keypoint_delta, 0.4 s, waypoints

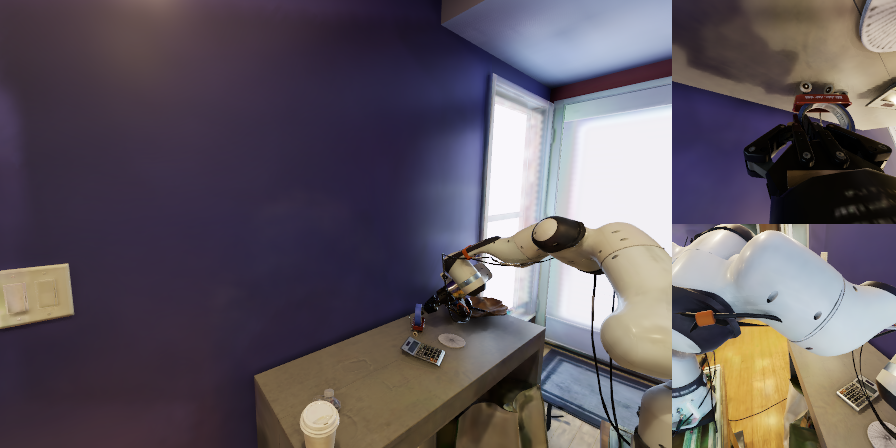R 385 566 1186, -70 67 26, -36 -1 -93, 14. Camera 636, 0 13 99, 100 1 0

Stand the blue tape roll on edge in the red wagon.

R499502499497501488506501514
